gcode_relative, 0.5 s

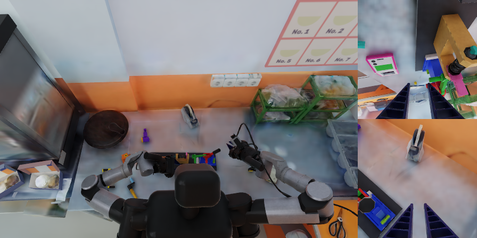R 398 -280 221, 71 39 -58, 58 -79 18, 19. L 295 17 126, 14 -62 -77, 98 -2 19, 28. Camera -100 49 1320, 53 -3 -85, -5 -100 1

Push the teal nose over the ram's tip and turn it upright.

T1 G91 G1 X-2.4 Y-4.0 Z-1.9 A0.2 B-0.4 C-0.3 S18.6
T2 G91 G1 X-16.3 Y4.0 Z-13.5 A21.7 B23.5 C21.7 S29.3
